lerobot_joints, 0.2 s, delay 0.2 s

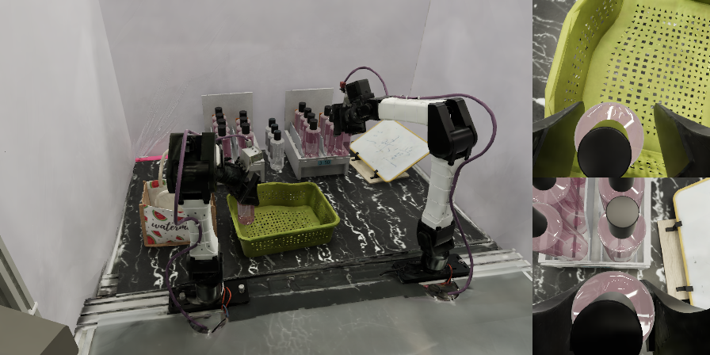R joints 18 96 81 -18 14 9, 466 -188 214, 85 2 -53, 3 -100 0, 51. L joints -7 82 48 -26 49 50, 291 156 106, 25 -79 -56, -95 -32 2, 70. Camera -653 264 776, 83 -14 -54, -16 -99 0
{"right_j1.pos": 18.2, "right_j2.pos": 96.0, "right_j3.pos": 80.5, "right_j4.pos": -17.9, "right_j5.pos": 14.1, "right_j6.pos": 9.3, "right_grip.pos": 57, "left_j1.pos": -7.1, "left_j2.pos": 82.5, "left_j3.pos": 48.3, "left_j4.pos": -25.7, "left_j5.pos": 49.0, "left_j6.pos": 50.0, "left_grip.pos": 78}

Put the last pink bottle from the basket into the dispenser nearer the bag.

{"right_j1.pos": 18.3, "right_j2.pos": 95.9, "right_j3.pos": 80.8, "right_j4.pos": -18.0, "right_j5.pos": 13.9, "right_j6.pos": 9.4, "right_grip.pos": 11, "left_j1.pos": -7.0, "left_j2.pos": 83.7, "left_j3.pos": 47.7, "left_j4.pos": -23.3, "left_j5.pos": 47.2, "left_j6.pos": 49.9, "left_grip.pos": 33}
